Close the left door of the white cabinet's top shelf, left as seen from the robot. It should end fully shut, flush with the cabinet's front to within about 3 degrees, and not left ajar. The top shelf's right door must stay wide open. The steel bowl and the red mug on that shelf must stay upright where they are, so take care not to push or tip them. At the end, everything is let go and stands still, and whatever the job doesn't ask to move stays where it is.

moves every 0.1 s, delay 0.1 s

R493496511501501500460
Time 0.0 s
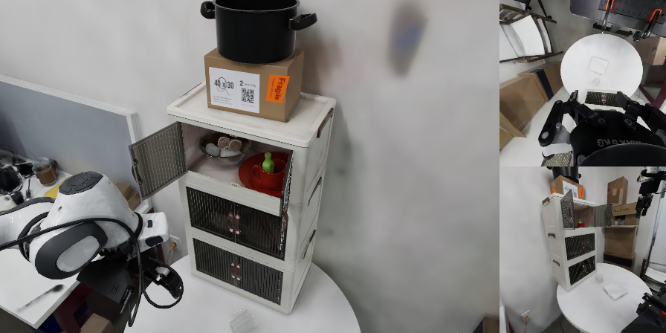C536 R453677377529596506417522552087e347603292

R485493521502502499460
R477489533503503499460
R472485540505504499460
R474484540505505499460
R474483540506506499460
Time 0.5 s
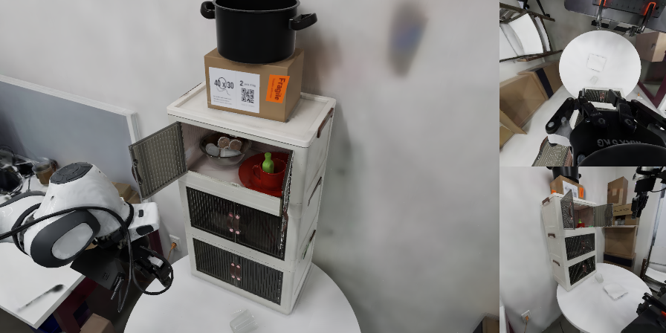C536 R447676385530595507419522554052e347603292

R474483540506506499460
R473483542507507499461
R480487534506505499470
R480487536506506499479
R479487538507506499488
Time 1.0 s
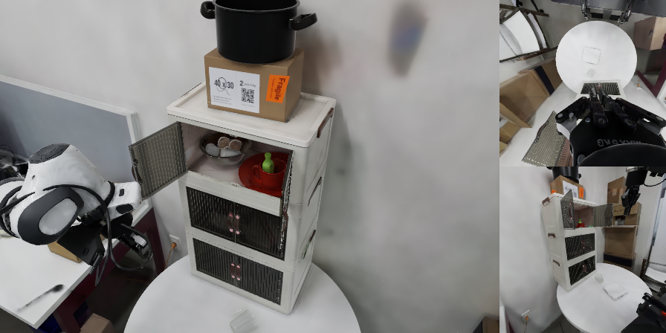C536 R438670399534593511423521560004e346603293

R476485543508507499500
R480488536506506500500
R480488537507506500500
R479487539507507500500
R476485544508508499500
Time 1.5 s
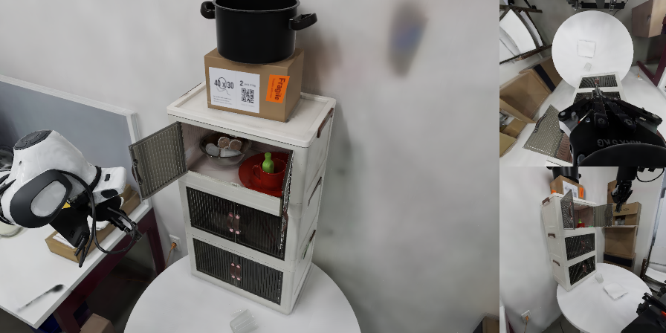C536 R431666411538591515428519567000e346602296

R480488536507506500500
R480488537507506500500
R480487539507507500500
R477485543508508499500
R482488536507506499500
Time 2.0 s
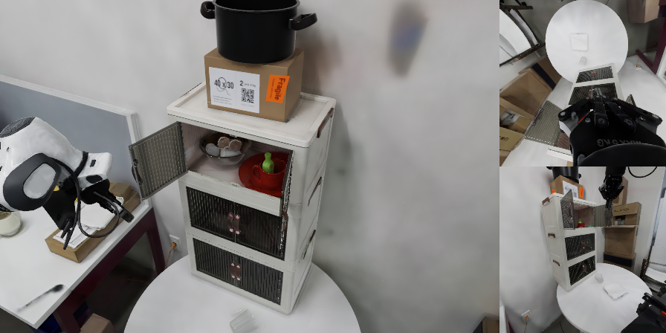C536 R422662424542589520434515574000e347601300

R484488537507507499500
R485487539507507499500
R483485544507508498500
R488488537506507499500
R489487538506507498500
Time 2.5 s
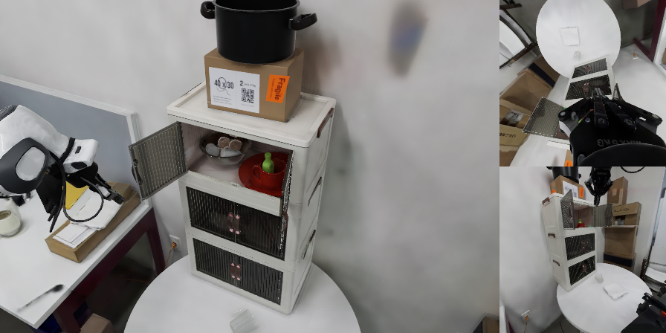C536 R414658436545586524440509579000e347599307

R490486541506507497500
R487484546506507497500
R490487538505506497500
R491487540505506498500
R493486542505506498500
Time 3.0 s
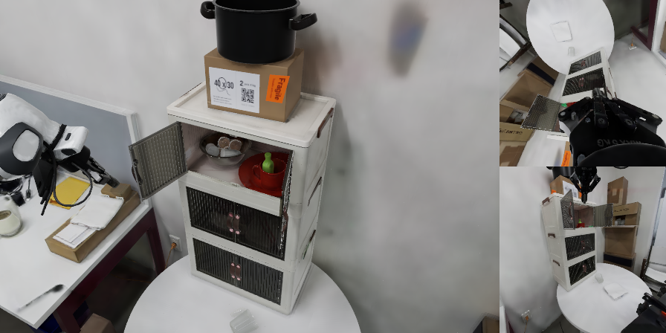C536 R408655449549583526445506584000e348597315

R492485545505506498500
R493485549505506498500
R495486552505506499500
R499488543504505499500
R507490543503505500500
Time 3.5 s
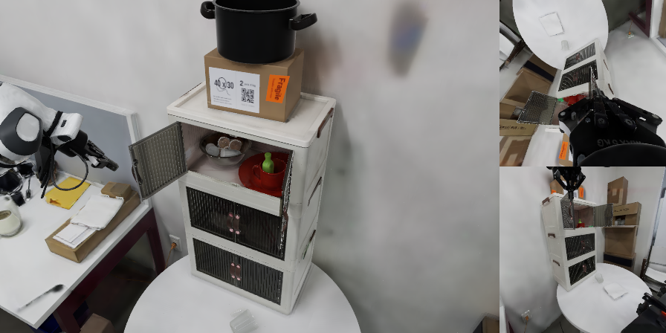C536 R405651465553579530450502587000e354596326

R515491543502504500500
R525492539501502500500
R533494534501500501500
R539495520501498502500
R541495507501497501500
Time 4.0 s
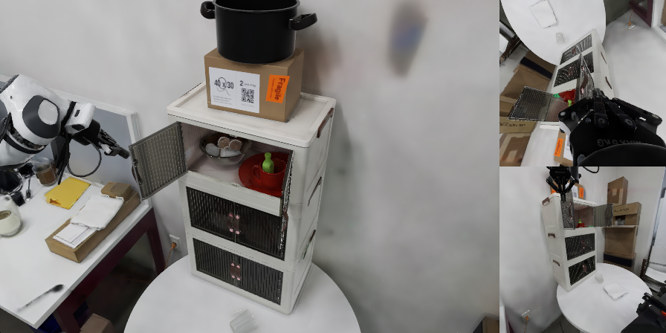C536 R412650475555578530451501587000e364594335

R539494495501494499500
R537494485501492498500
R537496477501491497500
R538497472501491496500
R540496473502490496500
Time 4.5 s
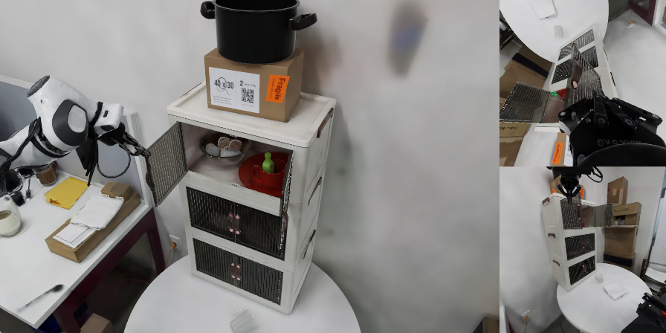C536 R429650473552578536444499583000e367594334

R541497475502490496500
R531497481502492496500
R532499486502491497500
R533499491502490497500
R528499493501491498500
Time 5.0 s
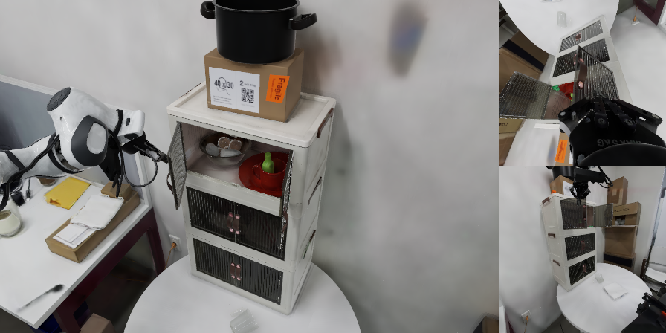C536 R444649467551575543436499577000e367593331

R532500498501490498500
R534501505502489498500
R528502507502490499500
R532503513502490499500
R534501518502490499500
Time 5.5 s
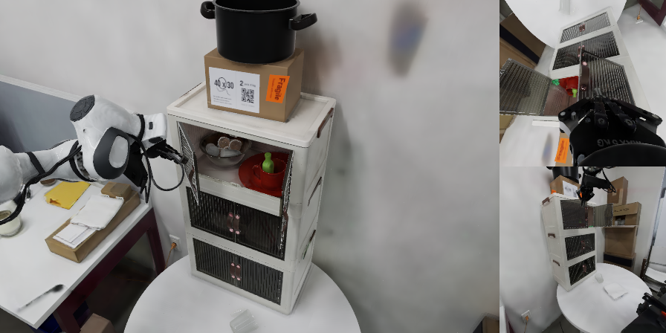C536 R457649466549573548429501571000e372593332

R528499519502491500500
R530497525502491500500
R532497530502490500500
R532496535502490500500
R531497536503491500500
